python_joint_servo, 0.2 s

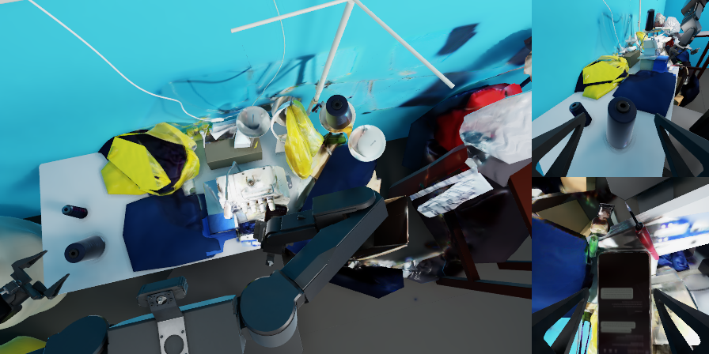R joints -62 57 114 -132 3 61 62, 211 -275 57, 36 -15 -92, 38 92 0, 94. L joints 46 -98 -97 93 34 -28 58, 241 429 183, 55 -80 -23, -83 -54 -13, 99. Camera 118 -213 1192, 24 -6 -97, -22 -97 1
right.servo_j([-1.087, 0.999, 1.998, -2.299, 0.053, 1.063, 1.087])
right.gripper.move(0.094)
left.servo_j([0.803, -1.705, -1.688, 1.625, 0.592, -0.483, 1.011])
left.gripper.move(0.099)

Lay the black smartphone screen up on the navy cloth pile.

right.servo_j([-1.073, 0.993, 1.984, -2.272, 0.074, 1.063, 1.068])
left.servo_j([0.826, -1.747, -1.645, 1.643, 0.588, -0.534, 1.009])
left.gripper.move(0.100)
